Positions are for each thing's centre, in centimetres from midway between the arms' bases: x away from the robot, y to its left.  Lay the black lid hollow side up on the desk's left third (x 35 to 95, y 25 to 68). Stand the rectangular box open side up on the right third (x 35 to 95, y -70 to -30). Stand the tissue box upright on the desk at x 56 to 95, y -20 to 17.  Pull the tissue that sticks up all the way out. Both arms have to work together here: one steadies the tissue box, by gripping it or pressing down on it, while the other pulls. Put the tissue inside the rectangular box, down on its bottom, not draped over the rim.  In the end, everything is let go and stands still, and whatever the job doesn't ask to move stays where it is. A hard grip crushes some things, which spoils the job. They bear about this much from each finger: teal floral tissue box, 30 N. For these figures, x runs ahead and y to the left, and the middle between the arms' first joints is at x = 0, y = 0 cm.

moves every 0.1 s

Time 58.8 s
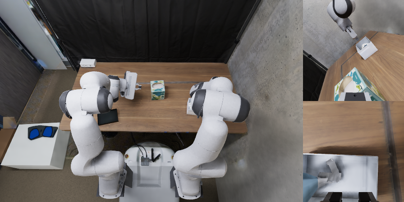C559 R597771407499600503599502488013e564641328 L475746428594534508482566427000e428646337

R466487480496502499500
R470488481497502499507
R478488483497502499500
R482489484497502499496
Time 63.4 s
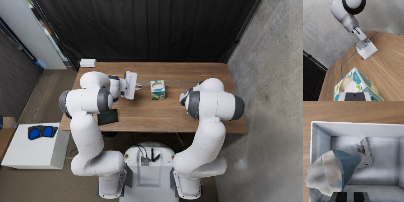C559 R580778400501600498599499486007e559640328 L475746428594534508482566427000e428646337

R498521516
R500516523
R501517526
R502518527
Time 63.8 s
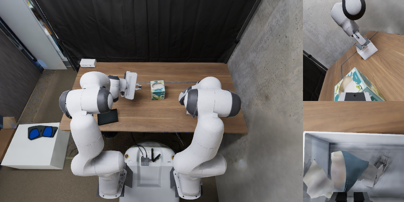C559 R580782405501600499599499486007e559644333 L475746428594534508482566427000e428646337

R503517527
R503519523
R503518521
R502511516
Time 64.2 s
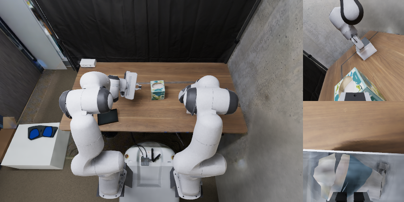C559 R581784410501600500599498486007e559647337 L475746428594534508482566427000e428646337

R500500500500500500500
R500500500
R499500496
R499500496
R499489496
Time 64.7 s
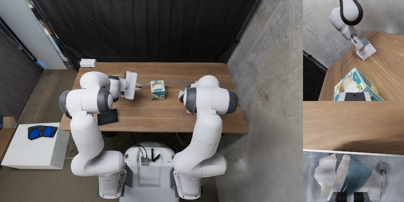C559 R581784411502600500599498486007e559647337 L475746428594534508482566427000e428646337

R499478496
R501461496499500502500
R502446496
R504435495
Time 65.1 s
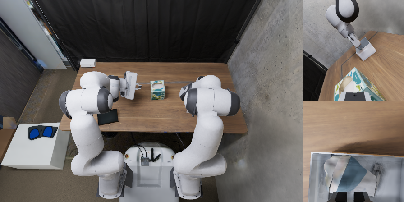C559 R582776412501600499599499487007e559644333 L475746428594534508482566427000e428646337

R506430494
R507435492
R506443491
R503462491
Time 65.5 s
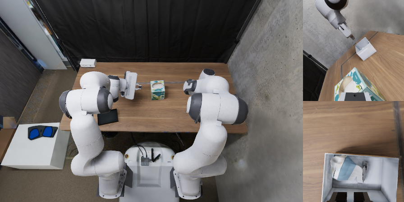C559 R585759412500600499599500487007e560637322 L475746428594534508482566427000e428646337

R500478491
R498490492
R497497492
R497498492
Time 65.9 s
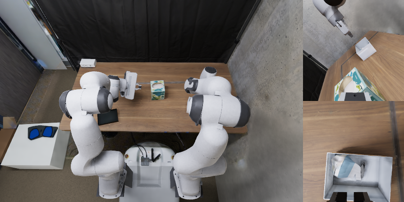C559 R585756412500600499599500487007e560636319 L475746428594534508482566427000e428646337

R497498493
R497497493
R498496495
R498496496
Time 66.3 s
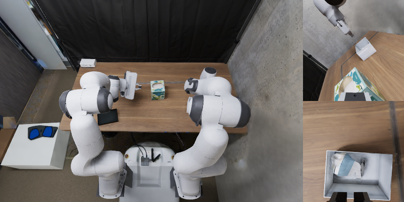C559 R585756410500600499599500486007e560636319 L475746428594534508482566427000e428646337

R498496498
R499498499
hold
hold
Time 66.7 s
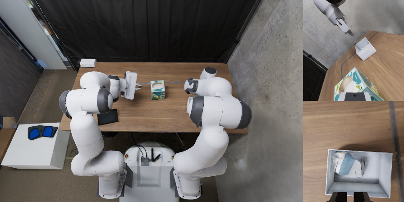C559 R584755410500600499599500486007e560635317 L475746428594534508482566427000e428646337

hold
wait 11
R500501501500501500540 L500500500500500500540
R500501501500501500540 L500500500500500500540
R500501501500501500540 L500500500500500500540
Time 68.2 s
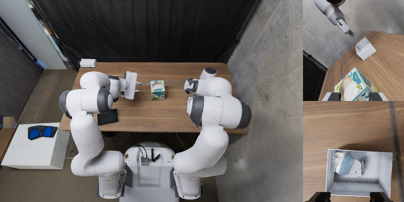C559 R584755410500600499599500486049e560635317 L475746428594534508482566427037e428646337

R500501501500500500535 L500500500500500500540
R500500501501500500524 L500500500500500500533
R500500502501500500508 L500500500500500500520
hold
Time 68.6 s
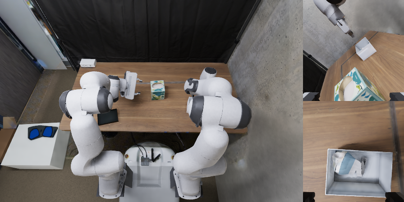C559 R584755410500600499599500486078e560635317 L475746428594534508482566427076e428646337

hold
hold
hold
hold
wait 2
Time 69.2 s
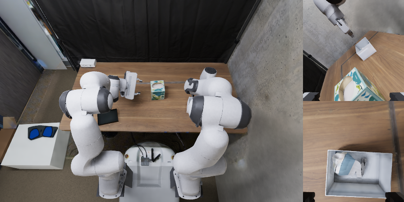C559 R584755410500600500599500486078e560635317 L475746428594534508482566427076e428646337

hold
hold
hold
hold
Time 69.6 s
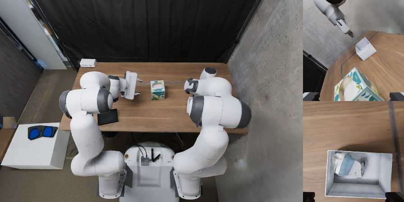C559 R584755410500600500599500486078e560635318 L475746428594534508482566427076e428646337

hold
hold
hold
hold
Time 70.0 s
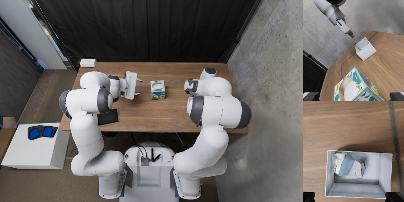C559 R584755410500600500599500486078e560635318 L475746428594534508482566427076e428646337

hold
hold
hold
hold
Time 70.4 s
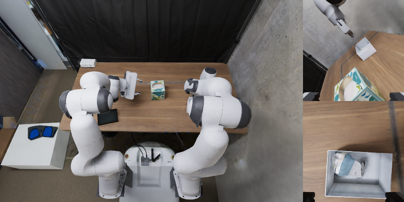C559 R584755410500600500599500486078e560635318 L475746428594534508482566427076e428646337

done
